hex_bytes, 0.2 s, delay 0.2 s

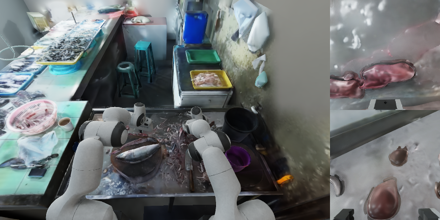R 314 1075 873, 26 88 39, 84 -1 -54, 65. L -192 1057 729, -4 98 -17, 98 0 -22, 0. Camera 1129, 1 73 68, 100 -1 0

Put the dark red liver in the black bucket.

8157F98497FD8017EC218800800800800800800FFF
